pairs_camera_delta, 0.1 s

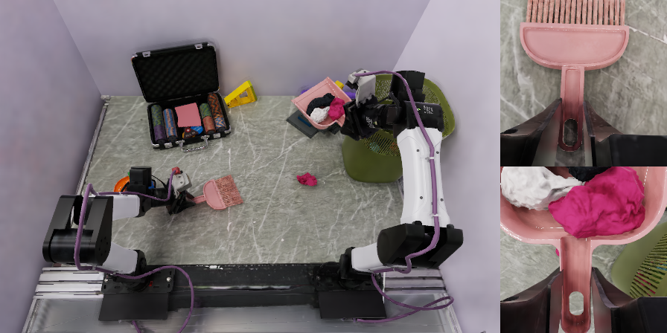R 263 -108 820, -45 -18 87, 79 -53 30, 26. L -192 110 997, 81 -4 59, 40 77 -50, 21. Camera 947, 3 -52 -85

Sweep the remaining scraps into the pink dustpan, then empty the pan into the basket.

R: position x=+22 y=-17 z=-8 rotation rx=-1.8 ry=+1.0 rz=+6.5 grip=-26 | L: position x=+10 y=-7 z=+3 rotation rx=+5.4 ry=+5.2 rz=-1.9 grip=-21
